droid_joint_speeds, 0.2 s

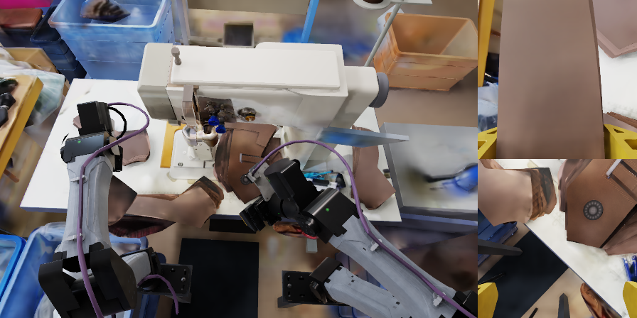R joints 44 55 50 -51 -2 1, 176 -49 177, 38 42 -82, 71 -71 -3, 89. L joints 18 70 62 -53 -23 15, 254 380 194, 30 51 -80, 24 -86 -46, 60. Camera -94 7 864, 49 1 -87, 5 -100 2

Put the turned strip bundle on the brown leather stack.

[0.01, 0.01, 0.00, 0.00, 0.02, 0.02, 0.04, 0.16, 1.18, 0.73, 0.36, 0.13, -0.88, 0.57]
